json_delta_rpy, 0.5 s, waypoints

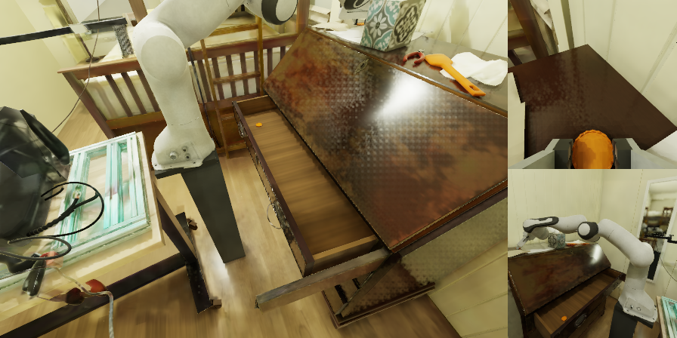R 836 292 535, 34 55 -76, 85 -53 1, 30. Camera 64 -644 772, 15 70 -70, 95 -30 -9

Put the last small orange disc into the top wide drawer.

{"arm": {"position": {"x": -0.9, "y": -2.7, "z": 16.3}, "rotation": {"roll": 0.1, "pitch": 0.5, "yaw": -0.1}, "grip": 0.00}}
